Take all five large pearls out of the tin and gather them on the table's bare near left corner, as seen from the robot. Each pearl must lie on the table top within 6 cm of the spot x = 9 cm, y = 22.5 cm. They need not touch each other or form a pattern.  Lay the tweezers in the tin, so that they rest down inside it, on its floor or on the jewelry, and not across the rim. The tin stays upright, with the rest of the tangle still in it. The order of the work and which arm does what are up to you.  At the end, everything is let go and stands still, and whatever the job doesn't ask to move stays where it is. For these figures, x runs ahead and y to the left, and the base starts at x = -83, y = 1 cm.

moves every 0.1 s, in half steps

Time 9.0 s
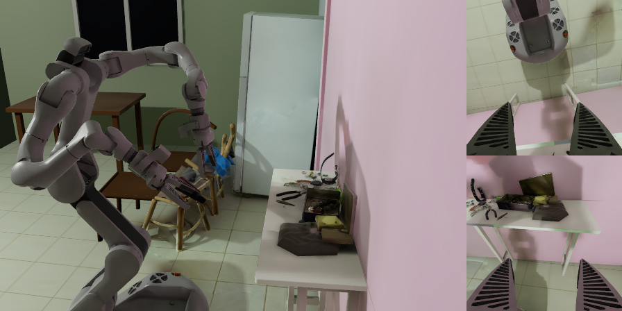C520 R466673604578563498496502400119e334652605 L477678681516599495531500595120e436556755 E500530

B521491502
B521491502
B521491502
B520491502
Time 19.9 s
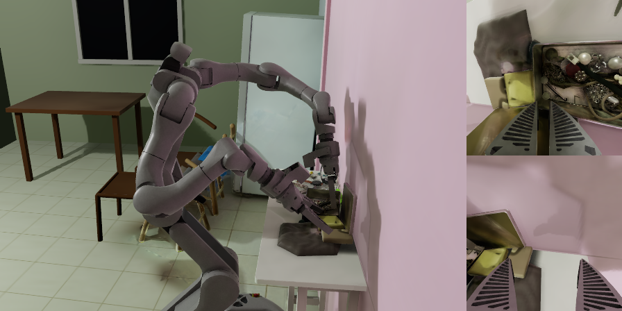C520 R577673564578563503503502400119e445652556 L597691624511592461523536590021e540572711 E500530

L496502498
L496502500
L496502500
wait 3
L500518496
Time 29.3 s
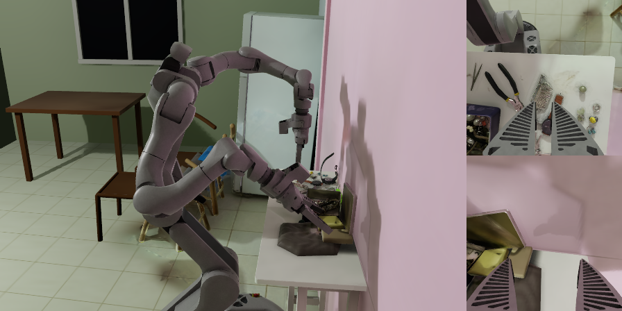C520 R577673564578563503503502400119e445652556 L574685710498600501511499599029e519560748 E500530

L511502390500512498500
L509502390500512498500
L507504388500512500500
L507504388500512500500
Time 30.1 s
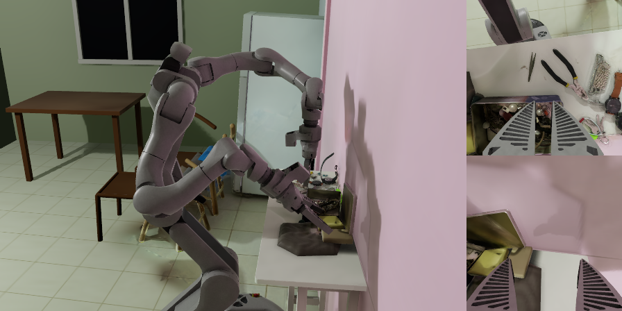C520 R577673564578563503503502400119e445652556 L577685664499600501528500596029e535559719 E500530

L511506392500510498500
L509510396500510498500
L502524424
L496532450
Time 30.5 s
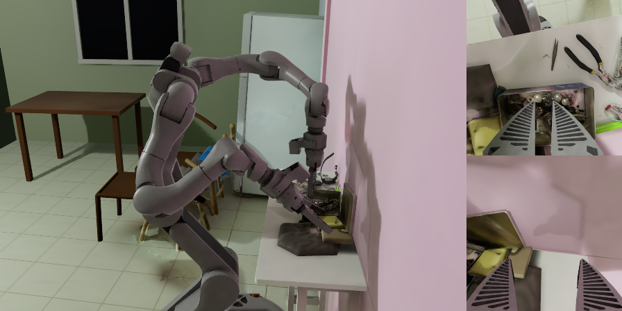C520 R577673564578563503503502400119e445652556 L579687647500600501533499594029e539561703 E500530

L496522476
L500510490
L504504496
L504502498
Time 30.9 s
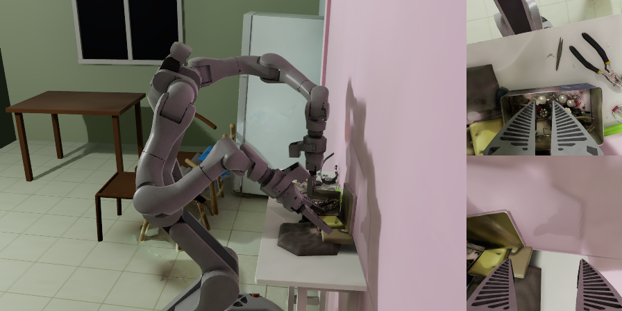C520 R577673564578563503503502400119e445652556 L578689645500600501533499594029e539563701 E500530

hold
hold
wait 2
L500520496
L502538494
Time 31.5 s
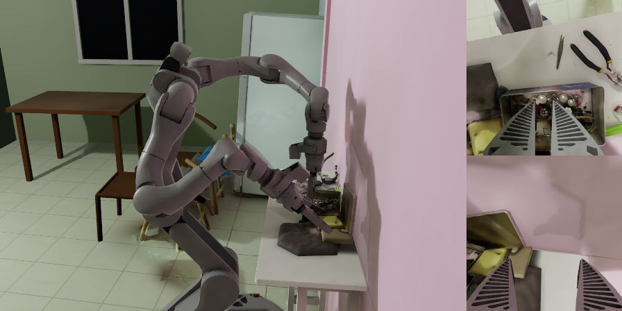C520 R577673564578563503503502400119e445652556 L579691644501600500533499594029e539564700 E500530

L498546494
L498546496
L498540498
L496534498
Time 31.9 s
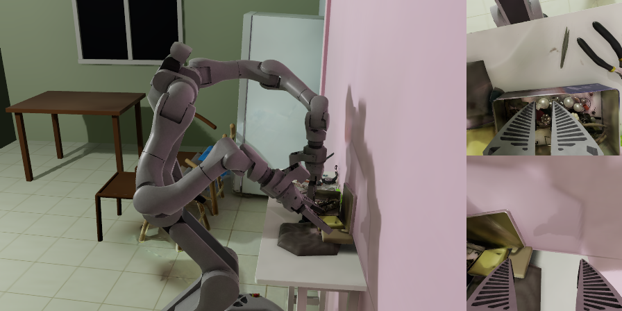C520 R577673564578563503503502400119e445652556 L579700643501600500533499594029e540569698 E500530

L496530500
L498530500
L500518502
L498508502
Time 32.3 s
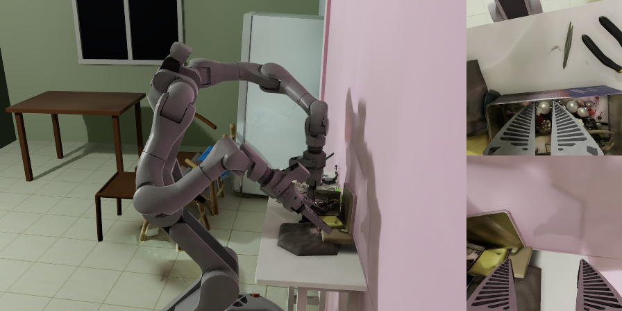C520 R577673564578563503503502400119e445652556 L579704643500600500533500594029e540572697 E500530

L500502502500498500495
L500502502500498500495
L498502502500500500492
L498502502500500500492
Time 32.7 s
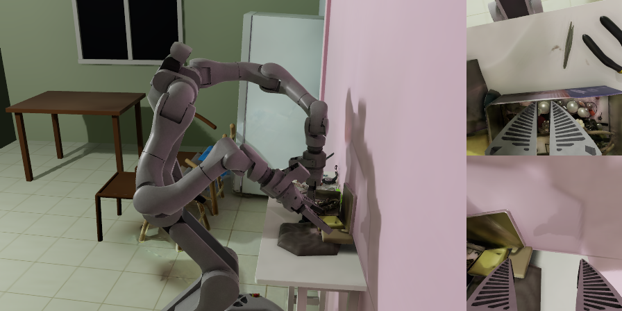C520 R577673564578563503503502400119e445652556 L579704643501600500533500594022e540572697 E500530

L500500502500500500492
L500500502500500500492
L500500502500500500495
L500500502500500500506
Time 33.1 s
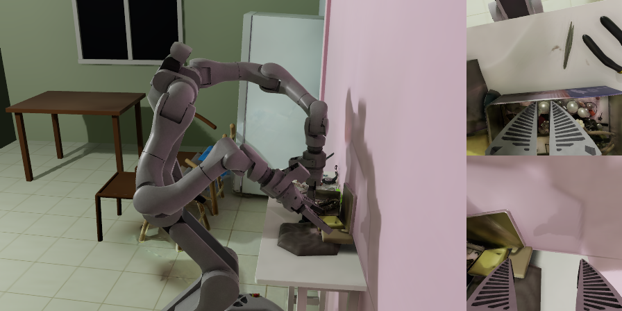C520 R577673564578563503503502400119e445652556 L579704643500600500533500595021e540572698 E500530

hold
hold
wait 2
L500480500
L500460500
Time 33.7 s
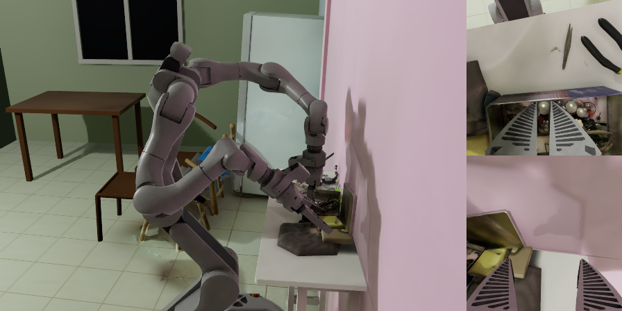C520 R577673564578563503503502400119e445652556 L578702643500600500533500594021e540570699 E500530

L502432504
L502414508
L500422544500498500500
L498438580500494500500
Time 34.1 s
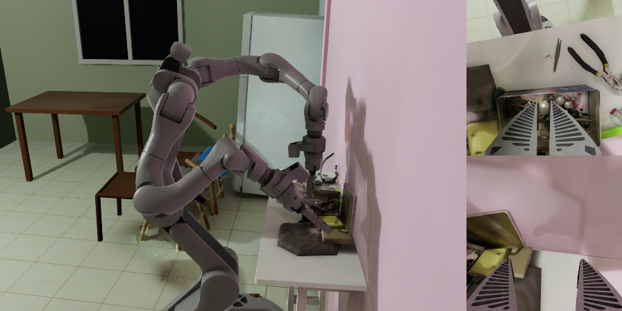C520 R577673564578563503503502400119e445652556 L578689649500600500531500595021e538562706 E500530

L495466606500490500500
L495484610498490500500
L497492612498488498500
L495492612498488500500
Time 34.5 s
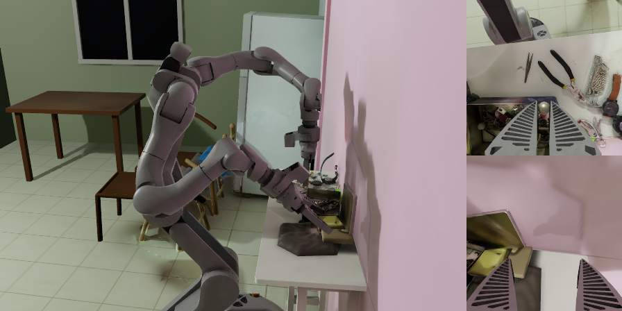C520 R577673564578563503503502400119e445652556 L576686672500600500525500597021e533558724 E500530

L495494612500490500500
L493494614500490500500
L491494612498490500500
L493494612498488500500
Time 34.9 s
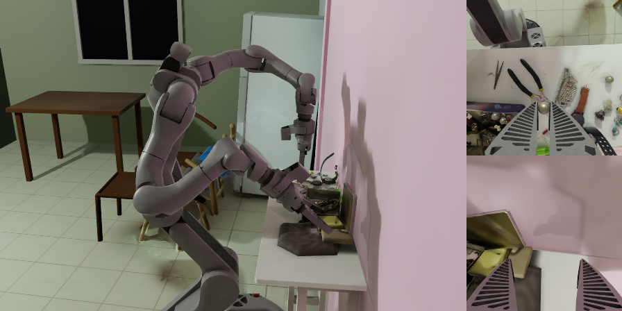C520 R577673564578563503503502400119e445652556 L575686695500600500517500598021e525558739 E500530

L493494612500488500500
L493494612500490500500
L493496612498490500500
L491498614498488500500
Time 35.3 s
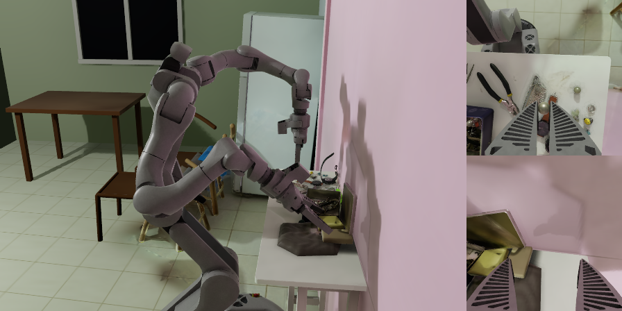C520 R577673564578563503503502400119e445652556 L573686717500600500510500599021e516559750 E500530

L491500610500488500500
L493504604500490498500
L494512592498492500500
L488522584498492502500
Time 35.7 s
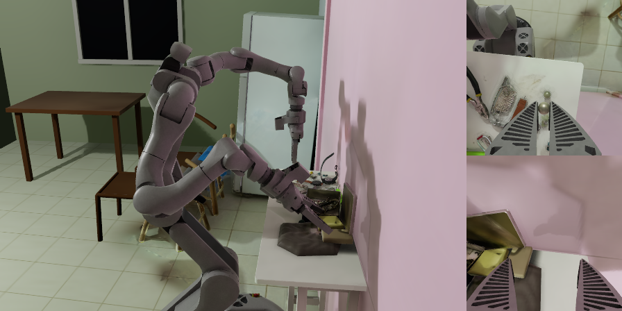C520 R577673564578563503503502400119e445652556 L573687736501600500504500600021e509561756 E500530

L488534568
L490544554
L490548532
L490550518
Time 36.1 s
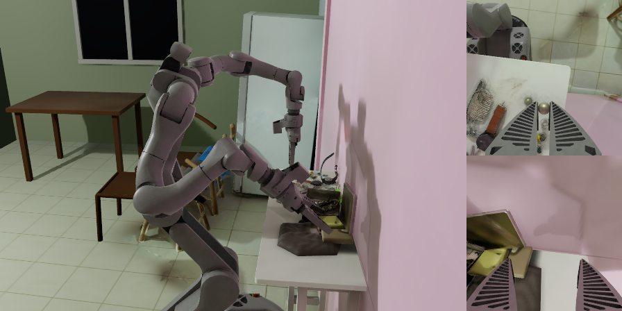C520 R577673564578563503503502400119e445652556 L571696748500600500503500600021e509566758 E500530

L496542506
L502536500e514502490
L504524496e514494490
L518506496
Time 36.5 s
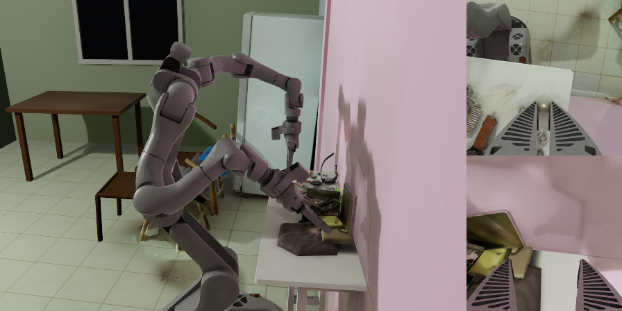C520 R577673564578563503503502400119e445652556 L570704748499600500502500600021e511568756 E500530

L514500496
L506500500
L504500500500500498514
L504500500500500498509
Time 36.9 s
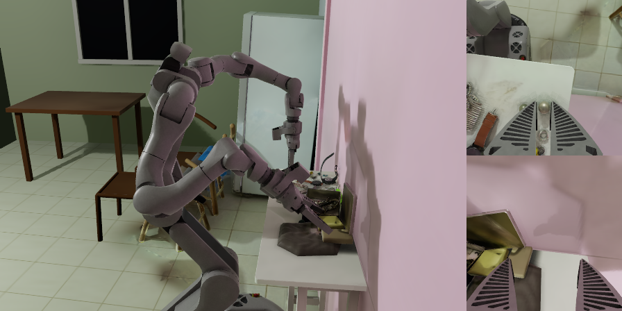C520 R577673564578563503503502400119e445652556 L571704748500600500502500600026e511567756 E500530

L502498500
hold
hold
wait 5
L502476498
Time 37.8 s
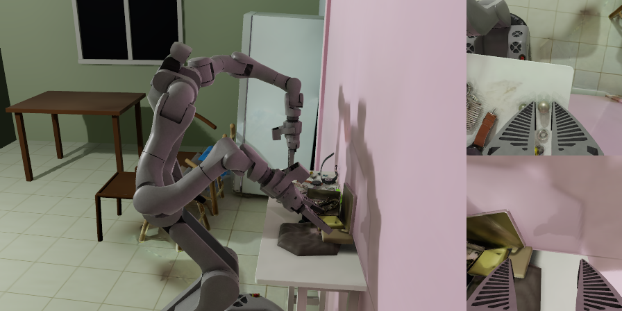C520 R577673564578563503503502400119e445652556 L571703748501600500502500600030e510567757 E500530

L502452498
L500426476
L502412454
L508432422
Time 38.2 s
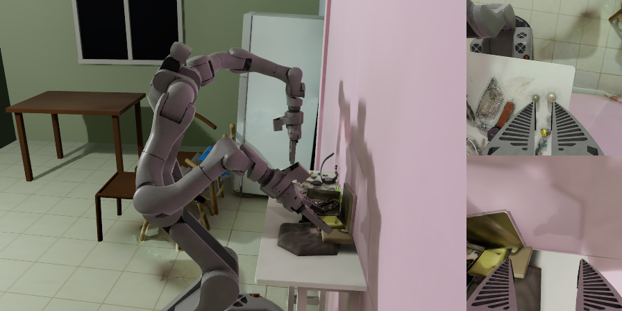C520 R577673564578563503503502400119e445652556 L572689741500600500501500600030e509561756 E500530

L515456400502500500500e528462470
L521478388e540472460
L527486384
L519498382
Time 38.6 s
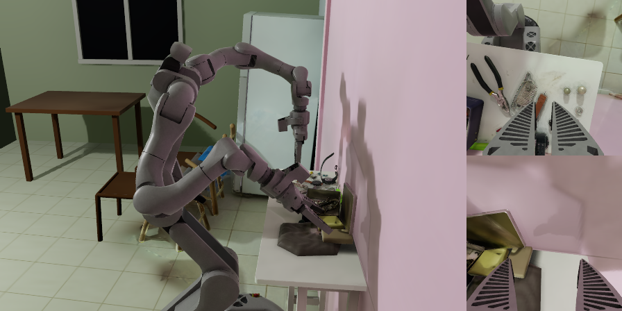C520 R577673564578563503503502400119e445652556 L576684719501600500500500600030e516556749 E500530

L513502382
L511506382500500502500
L513506382
L513506384
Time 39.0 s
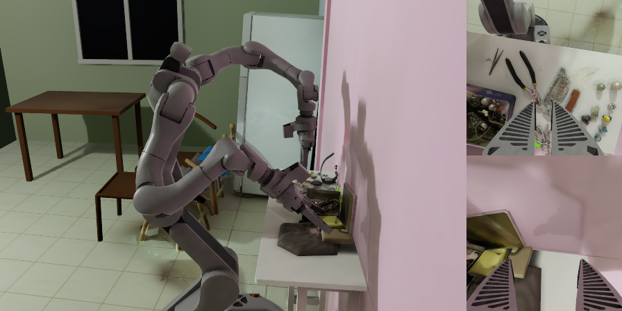C520 R577673564578563503503502400119e445652556 L579684695501600499500501600030e525555738 E500530

L513506382
L511506382502500502500
L511506382
L511512386500500500500
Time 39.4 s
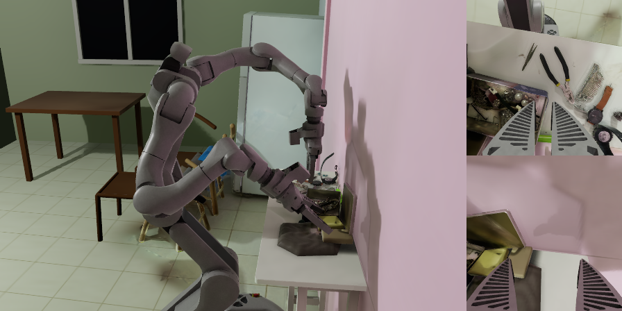C520 R577673564578563503503502400119e445652556 L582684674500600500499500600030e532555724 E500530

L509518390
L502528420
L500536446
L498526474e508510464
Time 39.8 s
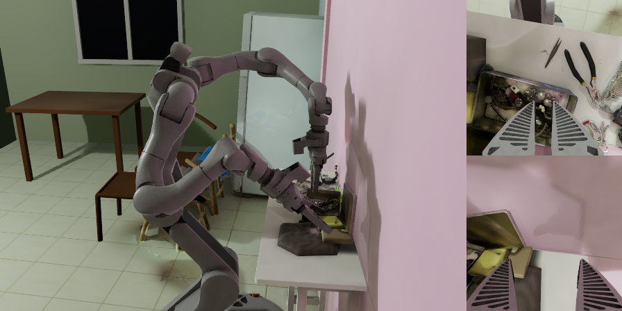C520 R577673564578563503503502400119e445652556 L584688658501600500499500600030e537559711 E500530

L496512488e504500480
L500500494
L500498494
L500500496
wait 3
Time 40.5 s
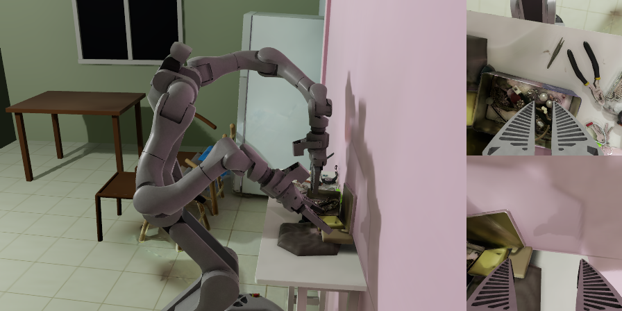C520 R577673564578563503503502400119e445652556 L583689656500600500499500600030e538559709 E500530

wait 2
L496520500
L496538498
L498548502
L498546502
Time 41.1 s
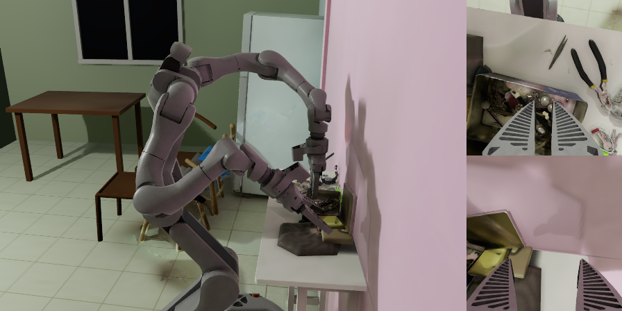C520 R577673564578563503503502400119e445652556 L583696656500600499499501600030e538562708 E500530

L498540502
L500536502
L500534502
L500532502
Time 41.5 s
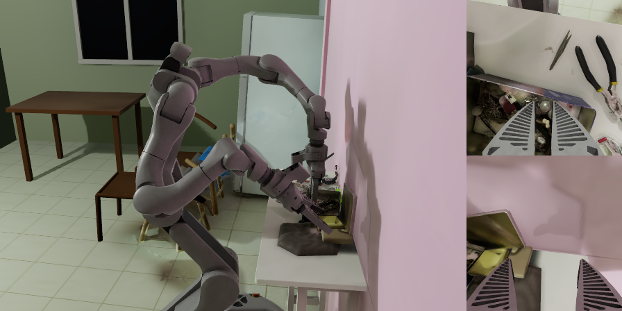C520 R577673564578563503503502400119e445652556 L582702655500600499499501600030e539566707 E500530

L500520504
L502508504
L504504504502498500495
L502504502502498500495
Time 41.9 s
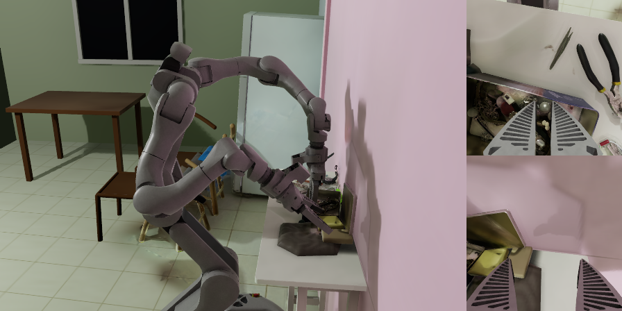C520 R577673564578563503503502400119e445652556 L583704656500600500498500600026e539567706 E500530

L498502502502500500492
L498502502500500500492
L500500502500500500492
L502500502500500500492
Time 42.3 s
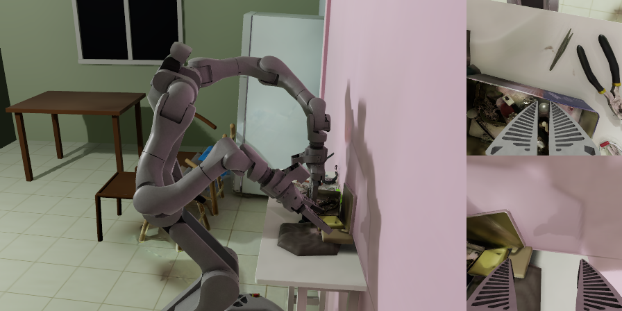C520 R577673564578563503503502400119e445652556 L582704656500600500498500600018e539567706 E500530

L502500502500500500495
L500500500500500500495
L500500500500500500506
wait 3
L500480502
